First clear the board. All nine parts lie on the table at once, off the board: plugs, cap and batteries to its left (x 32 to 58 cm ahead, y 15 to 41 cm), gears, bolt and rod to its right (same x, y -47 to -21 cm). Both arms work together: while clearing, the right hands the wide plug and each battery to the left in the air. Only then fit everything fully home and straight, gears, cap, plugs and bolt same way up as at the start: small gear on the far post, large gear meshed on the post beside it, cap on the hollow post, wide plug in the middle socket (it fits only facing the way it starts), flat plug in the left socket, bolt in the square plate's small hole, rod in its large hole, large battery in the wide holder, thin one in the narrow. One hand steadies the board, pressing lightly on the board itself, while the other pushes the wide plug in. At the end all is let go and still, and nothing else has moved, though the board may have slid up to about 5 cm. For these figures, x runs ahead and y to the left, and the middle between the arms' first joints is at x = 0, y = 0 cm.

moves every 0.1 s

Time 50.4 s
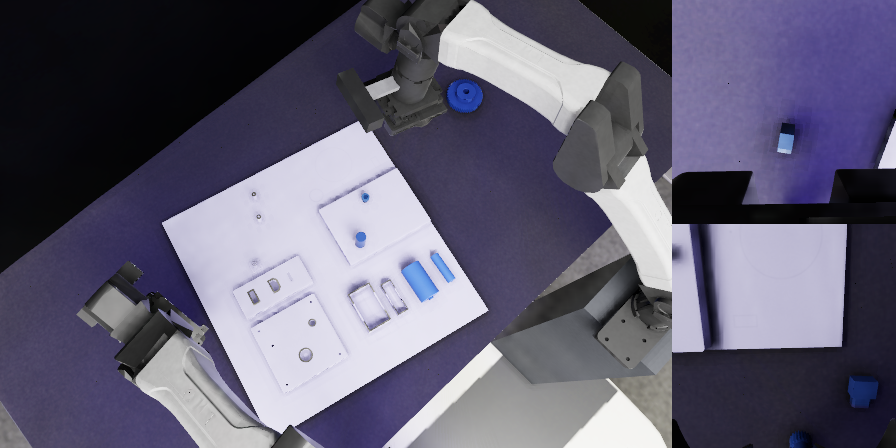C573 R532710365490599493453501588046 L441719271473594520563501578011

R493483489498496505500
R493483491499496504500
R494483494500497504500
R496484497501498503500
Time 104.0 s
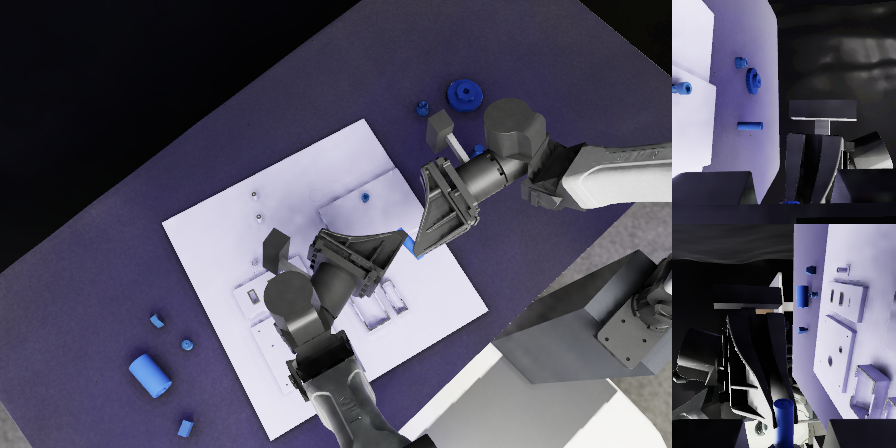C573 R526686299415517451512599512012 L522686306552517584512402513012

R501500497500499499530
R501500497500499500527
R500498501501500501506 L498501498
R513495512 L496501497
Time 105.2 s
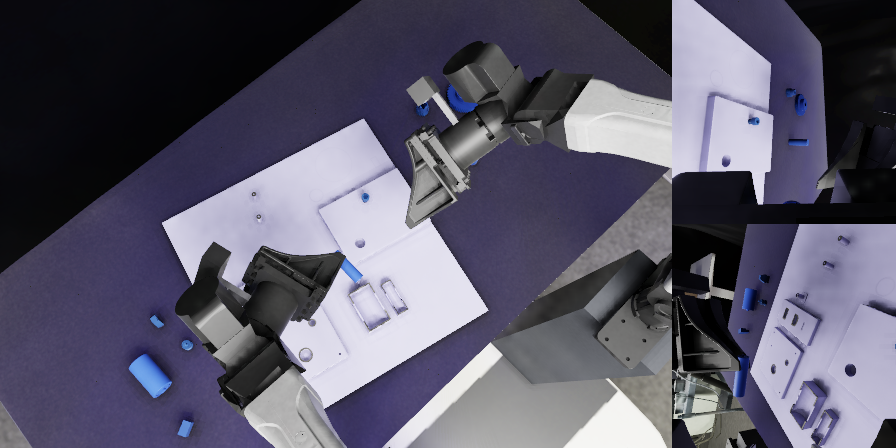C573 R524686311427554459527578556042 L497686296538544581537412530012

R497542527541496468500 L436538429457504534490
R496537531543496470500 L436542426456504533490
R495533535544496471500 L444542427456504530490
R495531538544496472500 L446538431458505529490
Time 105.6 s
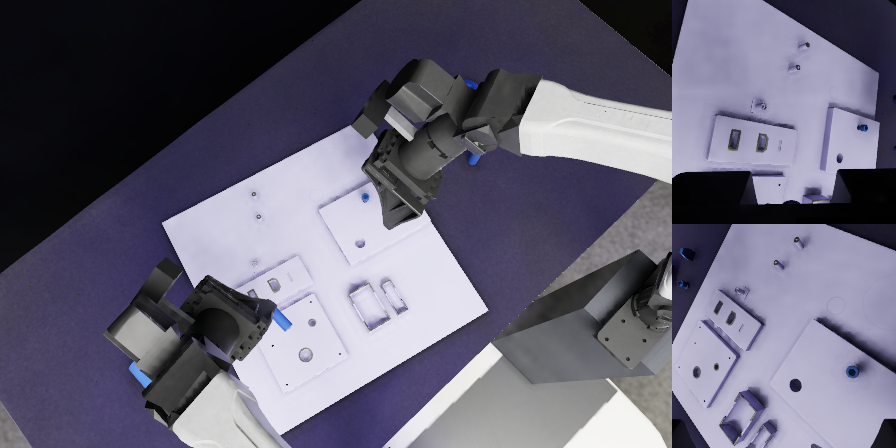C573 R519693315444580478535547581042 L476693282517576563559441555012

R495529540545497472500 L442531436460504530490
R494527542535499478500 L439528442463503531490
R492525543525500485500 L437527445464502531490
R497516535515502491500 L453536458474502522490
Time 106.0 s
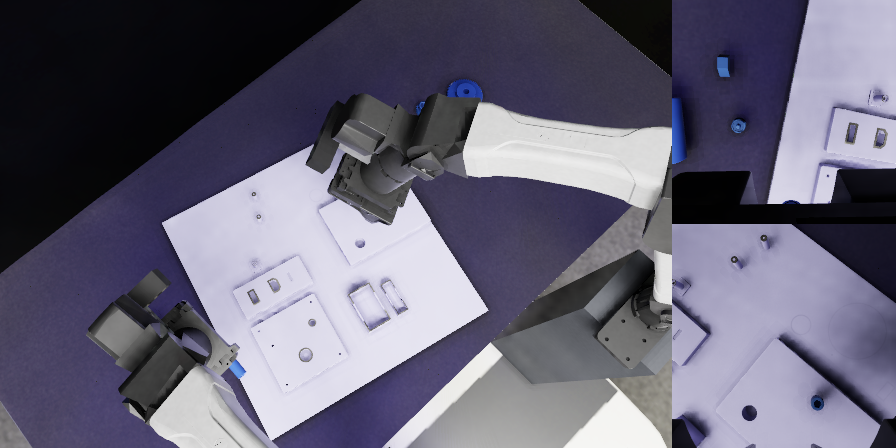C573 R513702322463593505535509593042 L458704265491595529572486568012

R501509527510503495500 L467544472483502514490
R503502518506503497500 L480541484492502508490
R501499513505502499500 L489536491495502504490
R499499512504502500500 L492524497498502503490
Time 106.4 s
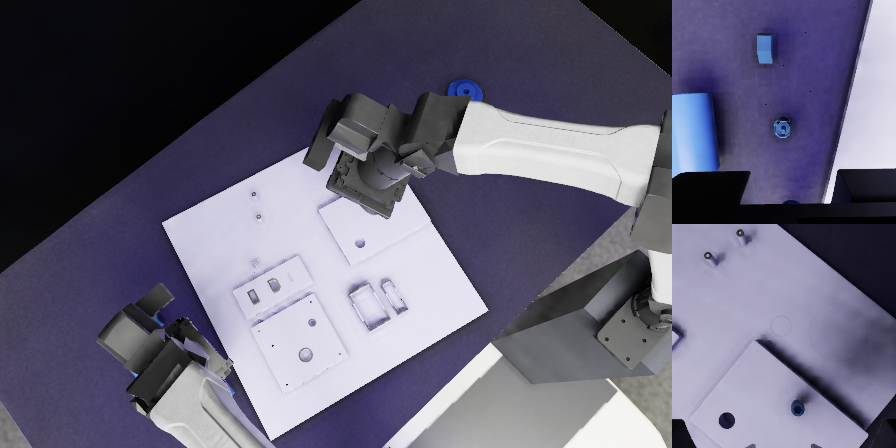C573 R514703325466594510536503593042 L453716260485597519573498568012

R499500511503502500500 L493516500500502503490
R499500510 L495511499500502503490
R499500507 L497510498
R499502504 L499508497
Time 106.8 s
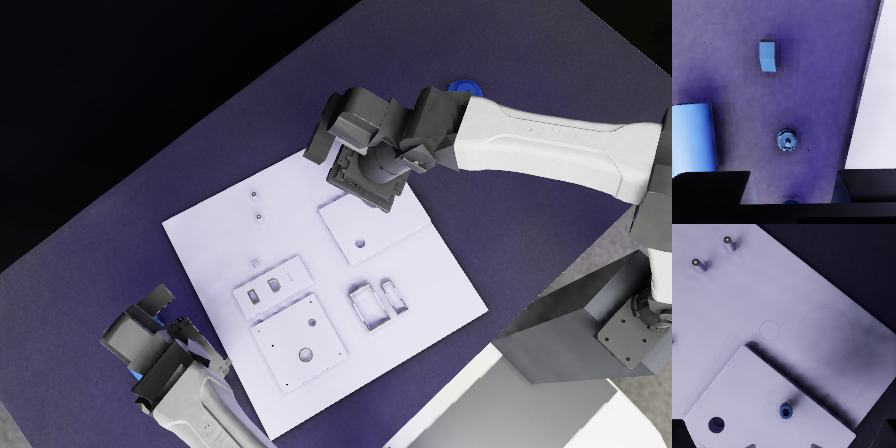C573 R514703328466593513537501593042 L452718261482596520573499568012

R499502501 L499506497
R498502499 L501506496
L502506496498502499490
L502506495498502499490
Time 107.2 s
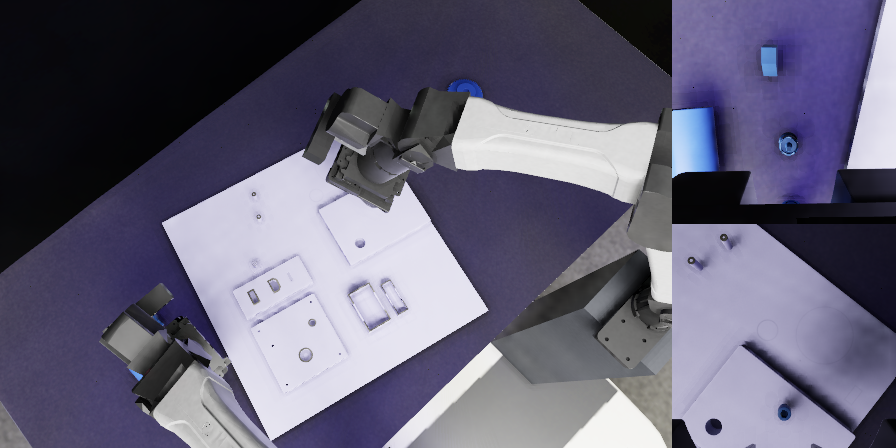C573 R514704328467594513537501593042 L451719261482596520573500568012

L502506495498502499490
L502505495
L501503496
L501503497
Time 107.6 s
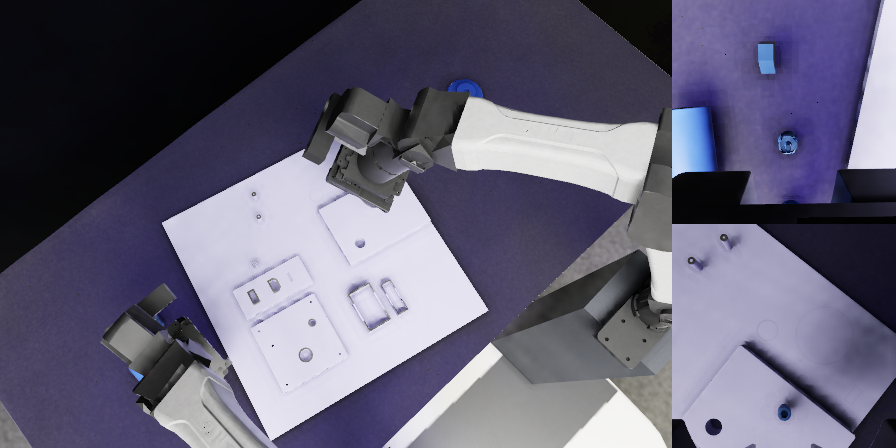C573 R514704328467594513537501593042 L451719261482596520575500567012

L502503497
L502503497
L502503497
L502503497499500499529
L502503497499500499529
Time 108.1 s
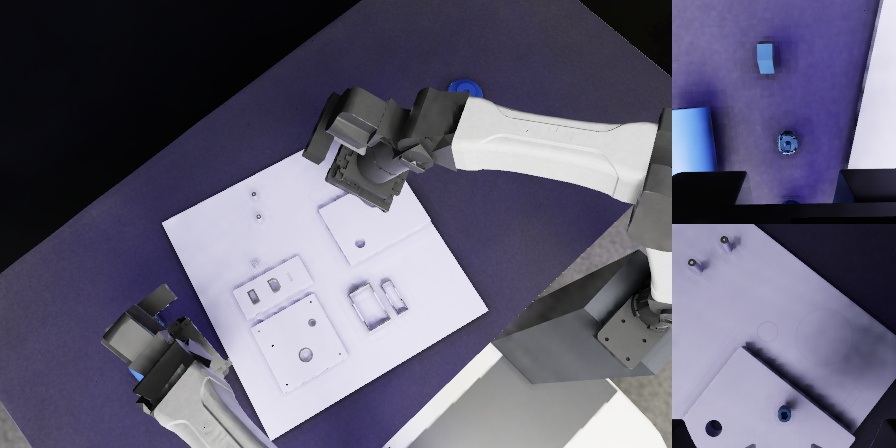C573 R513703328467593513537501593042 L451719261482596520575500566013

L502503497499500499526
L500500500499499499506
L498492498
L498483498
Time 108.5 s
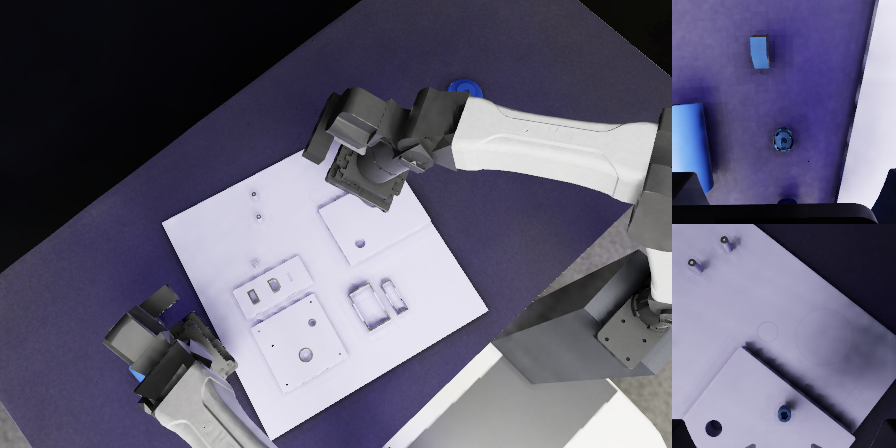C573 R513703328467593513537501593042 L452720260484597520575499566040

L498475498
L497467500
R497509502 L496462503
R493519504 L497458504502500502500
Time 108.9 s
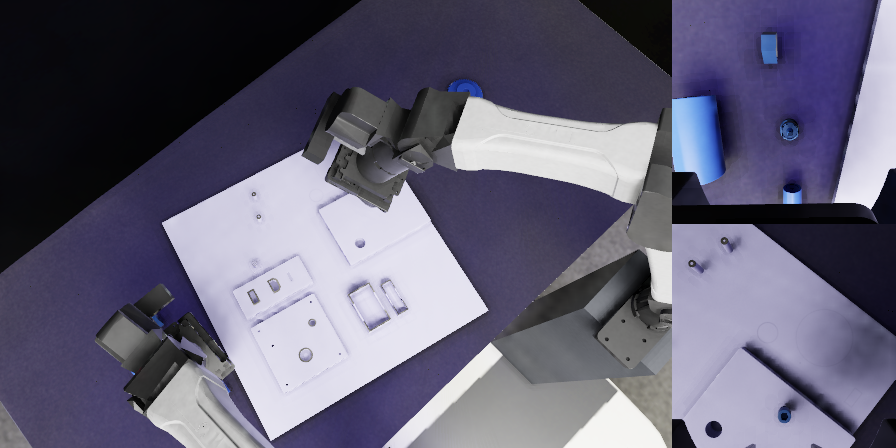C573 R513704328466593513537501593042 L452716259485598517575500566040

R492525504 L496453507503498503500
R492529504 L494447510504497504500
R495524502 L488459518506493506500
R497520502 L485475525508489507500
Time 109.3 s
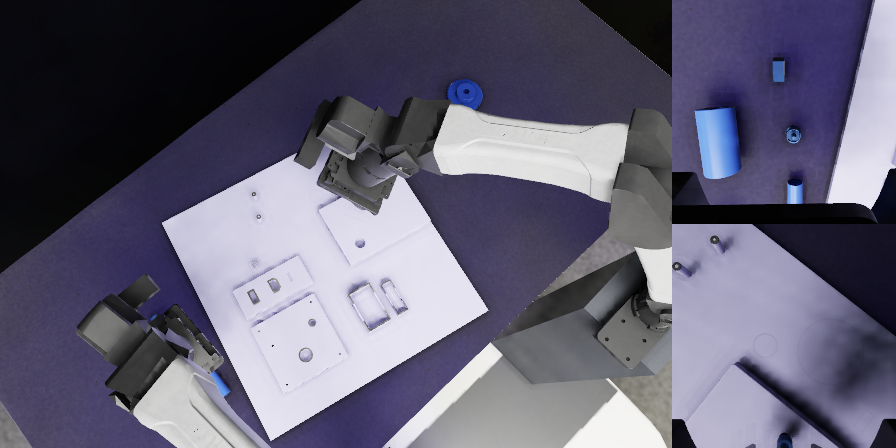C573 R510711329466593513537501593042 L449708261483597517573501568040

R499515501 L485491528508486507500
R502514500 L482502532508485507500
R504513499 L485500529507489506500
R506511498 L488494524507493505500
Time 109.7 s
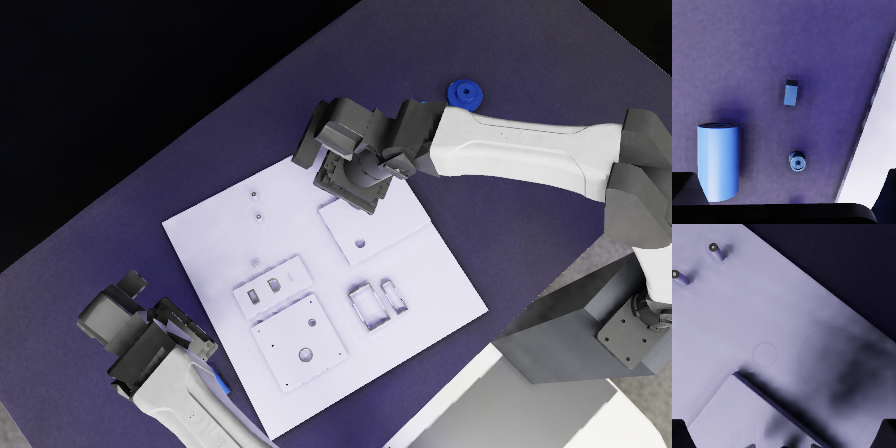C573 R508712330464592514537501593042 L446712265479596517565501576040

R507511498499500497500 L491485519506496505500
R507510498499500497500 L491482517506497505500
R507510497499500497500 L492483516506498505500
R506509498499500497500 L494484515505498504500
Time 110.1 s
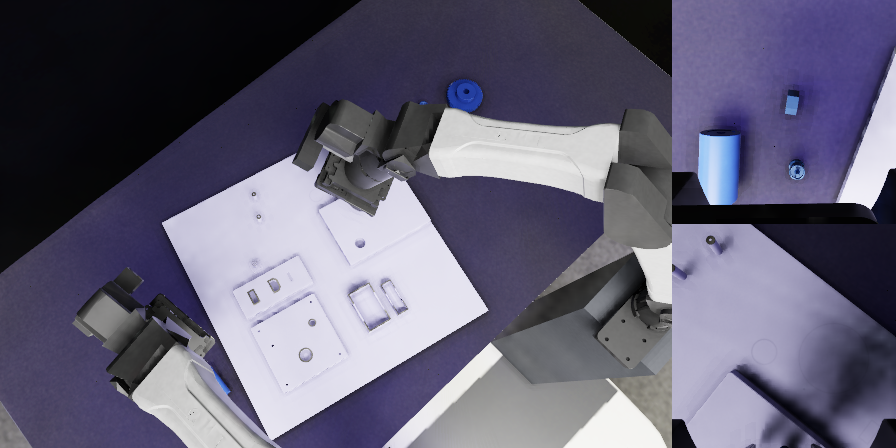C573 R509713330465593514537501593042 L445711266477596518564501577040

R504506499 L496487512505499504500
R502502499 L498490509503499503500
L499493504
L500494500
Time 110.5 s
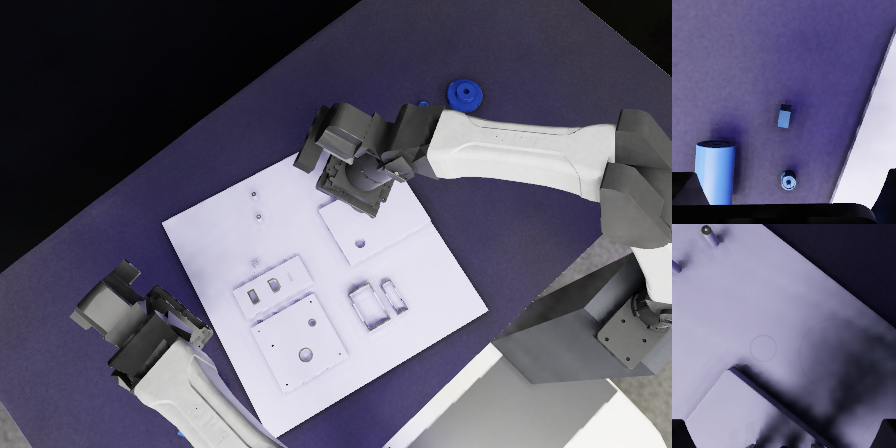C573 R510714329466593513537501593042 L444710269474594520562500578040

L499494499
L500495499
L500495499
L500495499
L500497499
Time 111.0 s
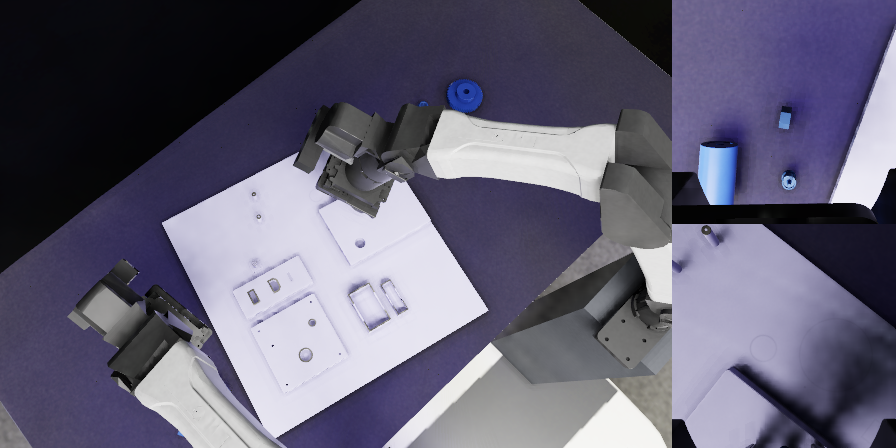C573 R510714329466593513537501593042 L444708270473594521562500578040

hold
hold
L501501499
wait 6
R501500500500500500460
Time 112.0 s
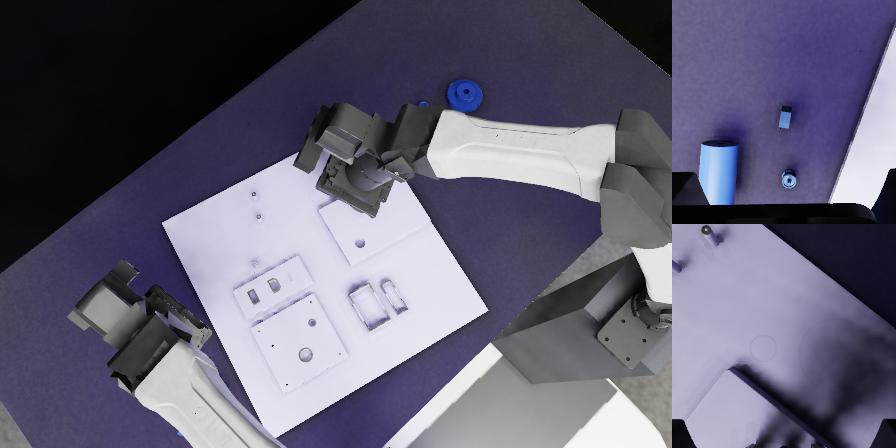C573 R510714329466593513538500593034 L444708269473594521562500578040

R501500500500500500460
R501500500500500500473
R500500500500500500491
R500500500500500500491
R500500500500500500491
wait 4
R500494500
R500489500
R500482500
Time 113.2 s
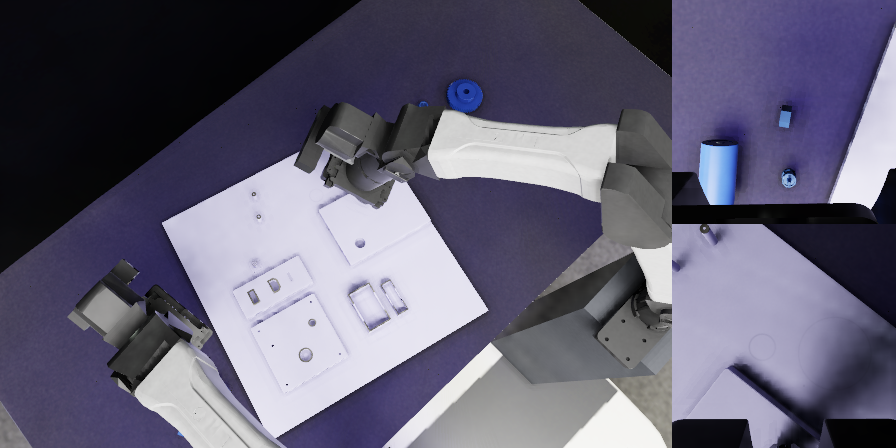C573 R510714329467593513538500593009 L444708269473594521562500578040

R500475500
R502457501
R503442502
R521449519500512501491
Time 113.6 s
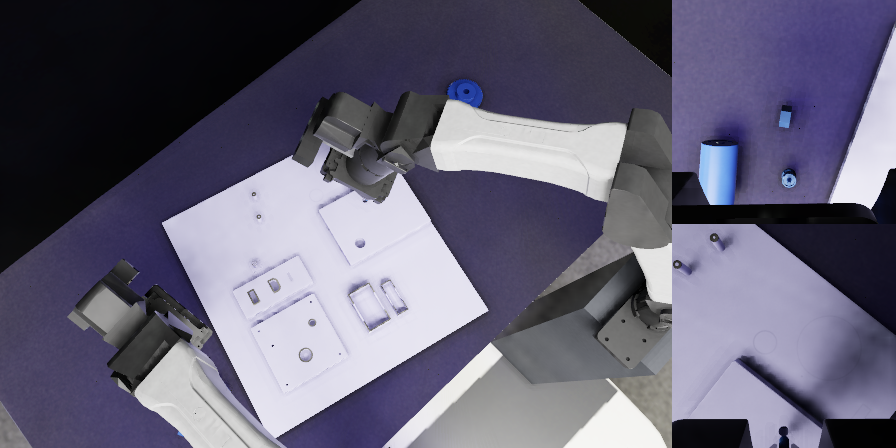C573 R511707329469594512538500593009 L444708269473594521562500578040

R538460536501525502491
R556478552501534502491
R564492562502538501491
R561500563503527502491
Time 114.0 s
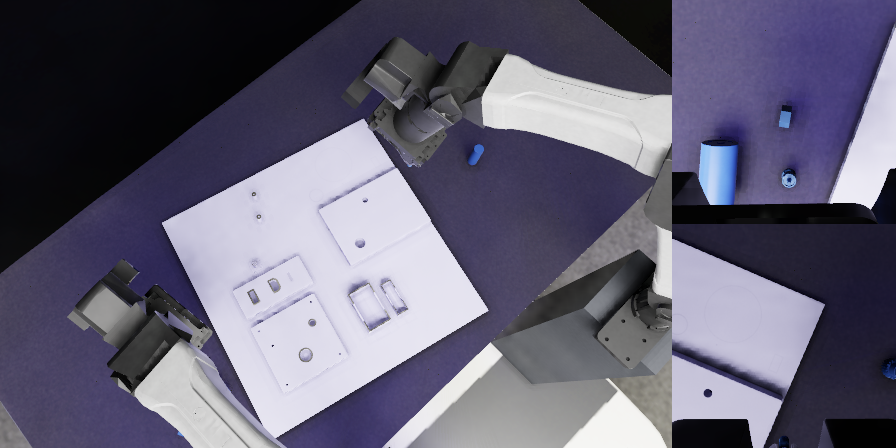C573 R530703343477596519564500577009 L444708269473594521562500578040

R553501562504515504491
R535508552506506507491
R521516543507500508491
R502519528507497508491
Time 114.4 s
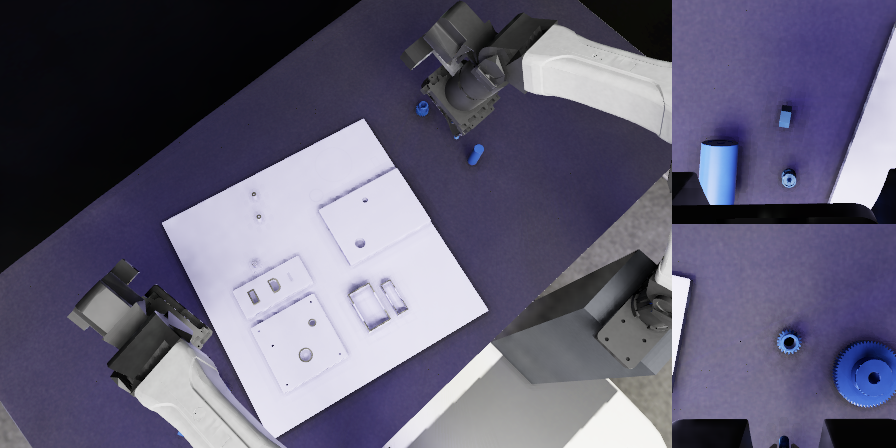C573 R549711357483596521574498567009 L444708269473594521562500578040

R488517517506495509491
R480510514506496509491
R481508513506497508491
R484506512505498506491
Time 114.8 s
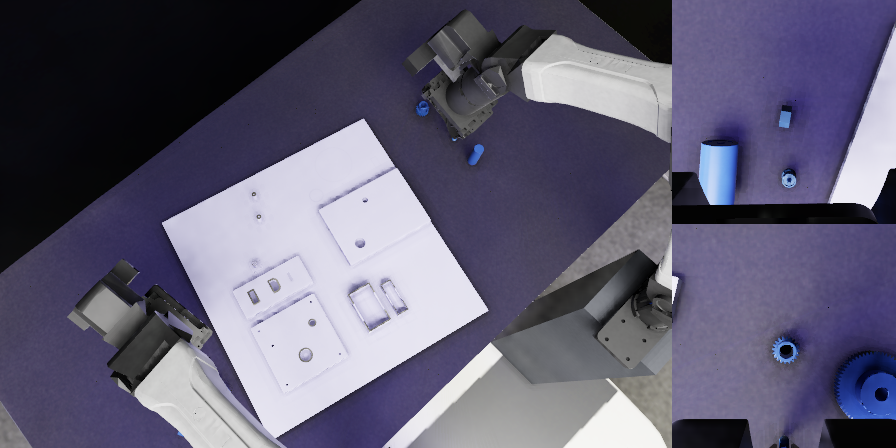C573 R549715359479595523572499569009 L444708269473594521562500578040

R486506510504499505491
R487504508503499504491
R488503507502499504491
R490503507502499503491
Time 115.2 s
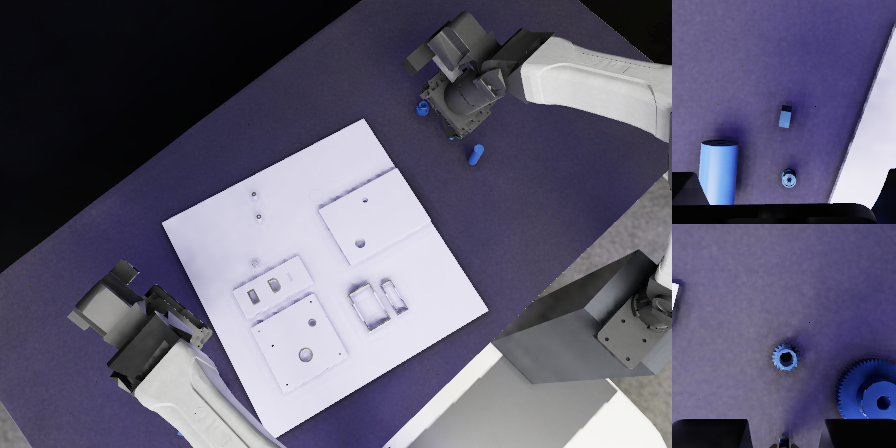C573 R548716360478594525572499569009 L444708269473594521562500578040

R490502506501499503491
R490503506501499503491
R491501505501499503491
R492501505501499503491
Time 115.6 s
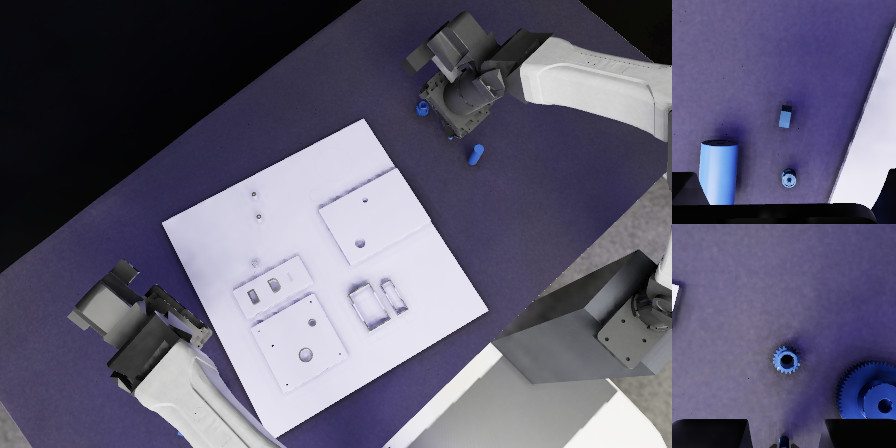C573 R547716360477594525572499570009 L444708269473594521562500578040

R492501505501499503491
R492501504
R493501504
R495501503
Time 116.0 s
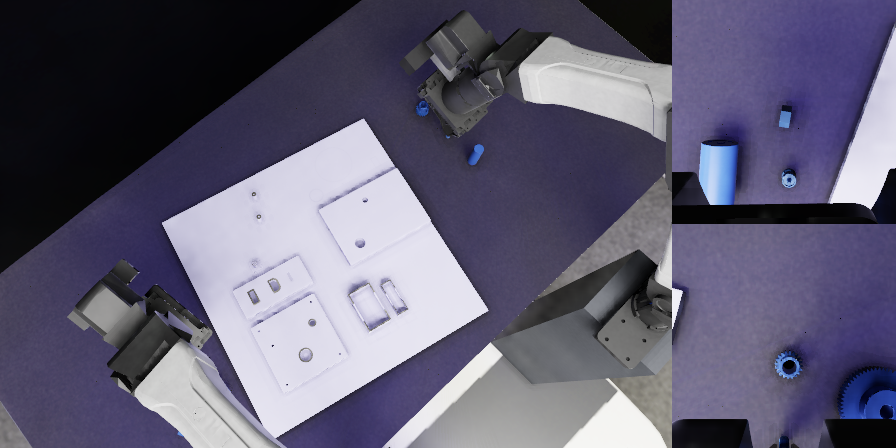C573 R546716361476594525571499570009 L444708269473594521562500578040

R495501502
R496501502
R496501502
R496501502
R498501501
R500501500
R500501500501500501530
R500501500500500501530
R503501498500500499526
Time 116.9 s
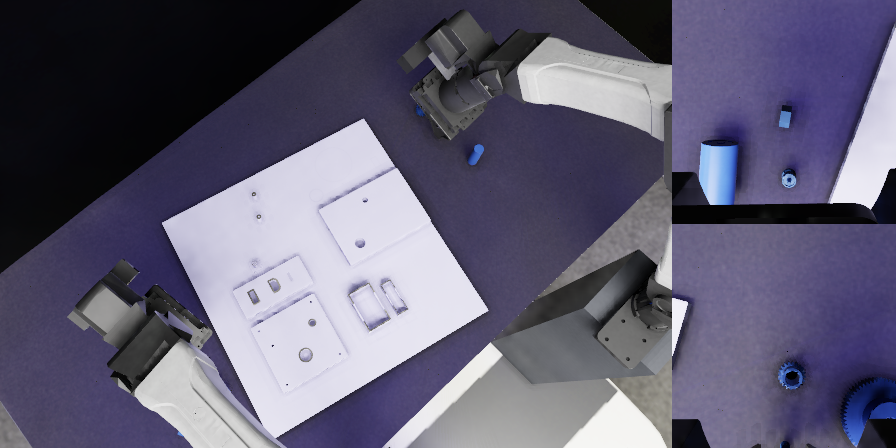C573 R545716362473593526571501571037 L444708269473594521562500578040

R506500496499501498505
R507491496
R507482496
R507473496
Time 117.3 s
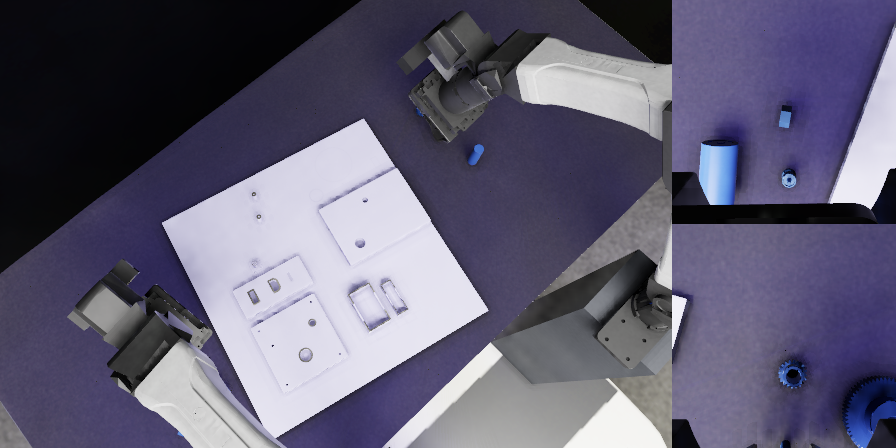C573 R545717361474593525571501571040 L444708269473594521562500578040

R505464498500501499500
R501449501503501502500 L497510502
R499438502505501504500 L494520505
R508438507510504508508 L493527506
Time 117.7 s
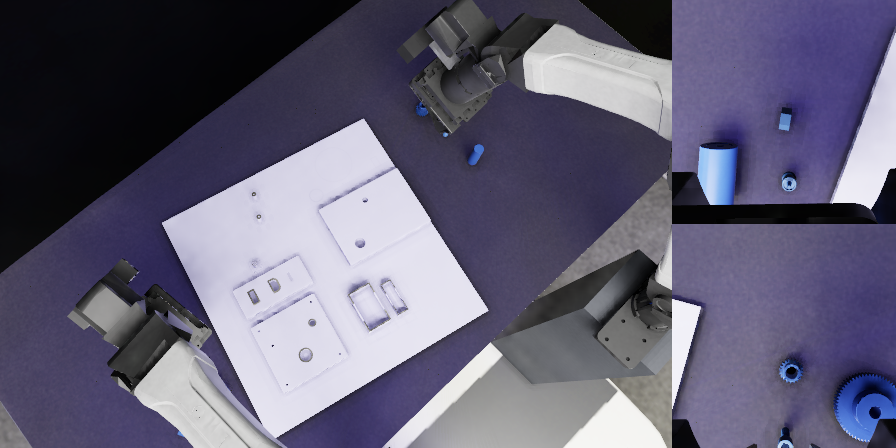C573 R544708362473593526571501571041 L444710270473594521562500578040

R516443513514508511508 L492531507
R531478522517514513505 L494526505
R543514533519519514500 L495522504
R543526537514517510500 L497516502
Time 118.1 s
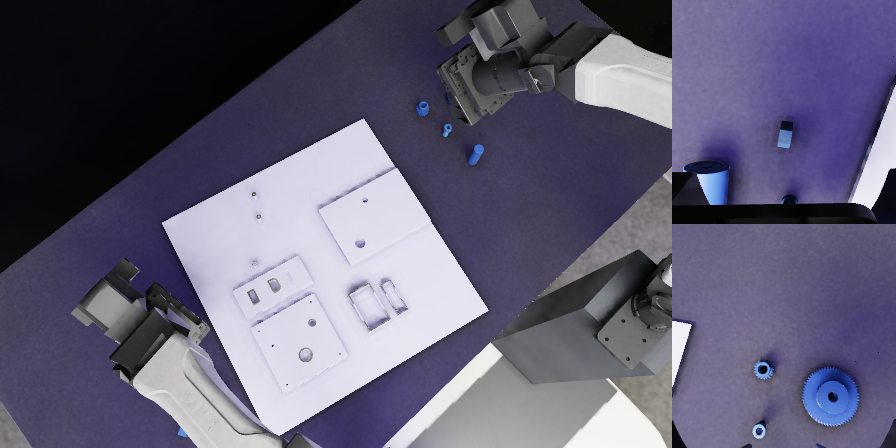C573 R554706365467586539577501563047 L441715272473594521562500578040

R533517540511512507500 L499515501
R510491536512506508500 L502514499
R498483527511502507500 L503514498
R498488511506501503500 L504513497
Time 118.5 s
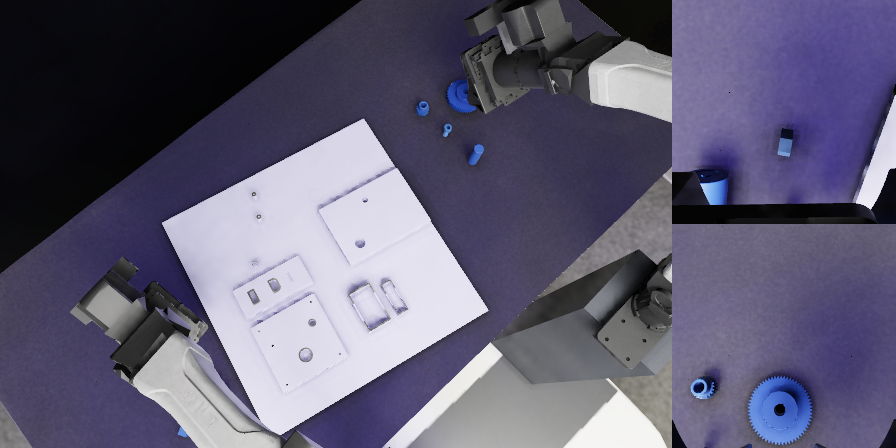C573 R559709375466580549583501556047 L440716272472593522562500578040

R501493503503500501500 L504512497
R502494500 L504512497
R503495500 L504512497
R503495499 L504511497
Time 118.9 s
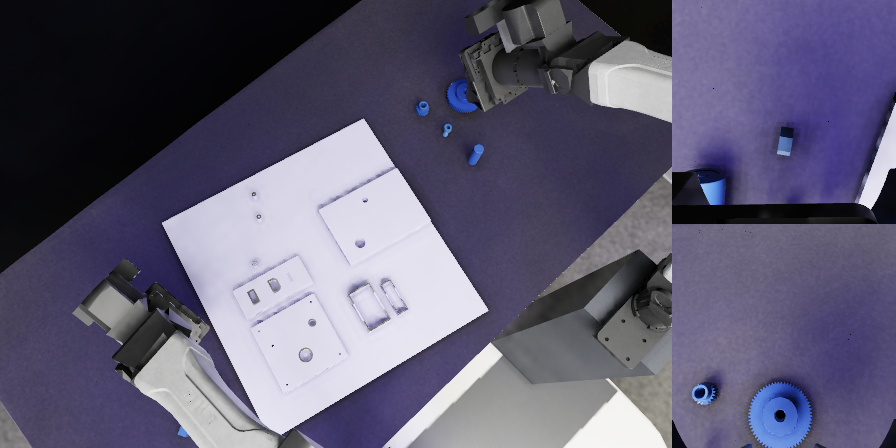C573 R559708375465579550582501557047 L441717272472594521562500578040

R503495499 L502507498
R503495499 L501502500
R502495499
R502496499 L499498501
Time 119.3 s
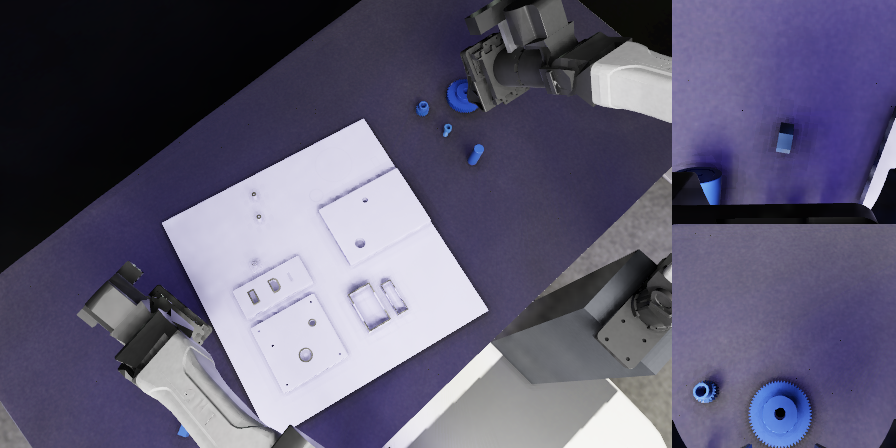C573 R559708375465579550582500557047 L442719272474594520562500578040

R501498499
hold
R501502499
R501502499
R501502499
R501502499
R501501499
hold
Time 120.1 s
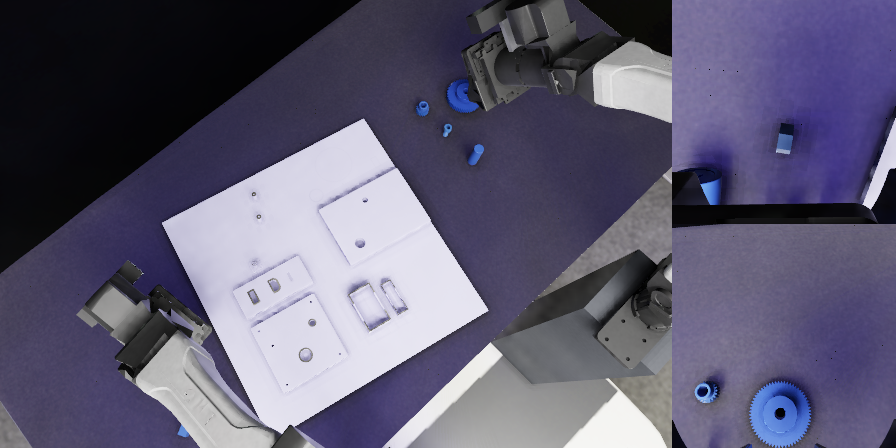C573 R559707375464579551582500557047 L441719272473594521562500578040

hold
hold
hold
hold
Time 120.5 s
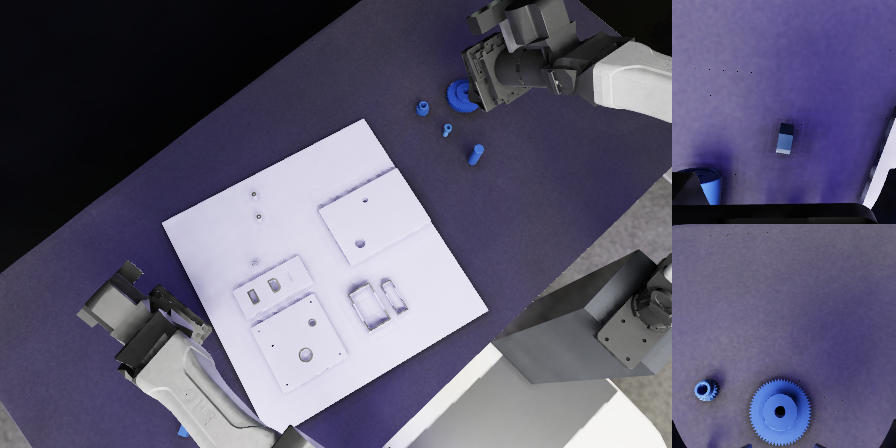C573 R559707375465579550582500557047 L441719272473594521562500578040

L500499500500501500460
L500499500500501500460
L500499500500500500475
L500499500500500500490
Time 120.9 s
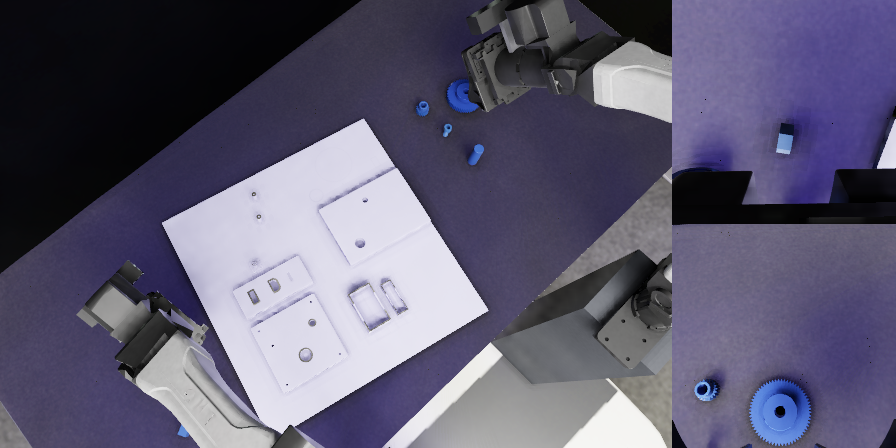C573 R559707375465579550582500557047 L441719272473594521562501578011

L500499500500500500490
L500499500500500500490
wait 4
L500482500
L501464500
L507453509503505502490
L514448519506509505490
